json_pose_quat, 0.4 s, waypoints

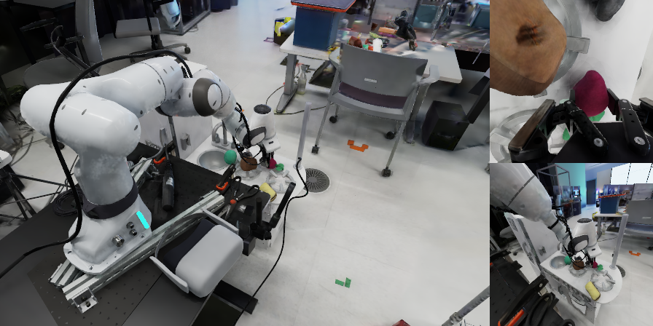R 717 -87 24, 22 -3 -98, 97 10 21, 47. Camera -253 -527 984, 63 38 -67, 51 -86 0
{"arm": {"position": [0.717, -0.087, 0.024], "rotation": [0.092, 0.668, 0.736, 0.061], "gripper": 0.047}}

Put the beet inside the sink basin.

{"arm": {"position": [0.714, -0.084, 0.038], "rotation": [0.090, 0.668, 0.736, 0.062], "gripper": 0.007}}
